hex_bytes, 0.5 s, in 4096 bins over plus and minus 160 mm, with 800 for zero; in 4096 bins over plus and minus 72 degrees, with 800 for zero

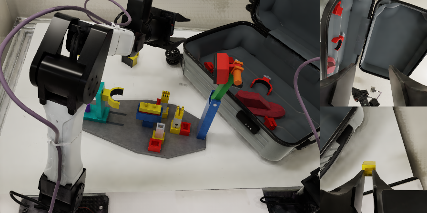R 660 549 448, 12 73 67, 96 7 -25, 12. L 130 487 716, 65 29 70, 0 -92 39, 51. Camera 710, 10 76 64, 99 -13 0

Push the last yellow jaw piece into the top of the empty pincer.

B8F2D09C1A3D8948C6FFF800800800800800800675
